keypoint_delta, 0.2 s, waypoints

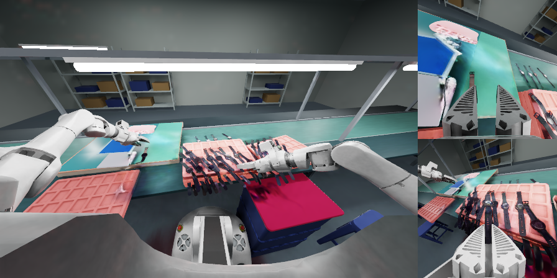R 177 475 455, -59 65 48, 77 27 57, 17. L -465 489 688, 13 74 66, 93 -32 17, 59. Base. Camera 669, 0 55 84, 100 -1 0

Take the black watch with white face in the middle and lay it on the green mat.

R480489509493487504471487486 L520484486525468511529498510 B500500500
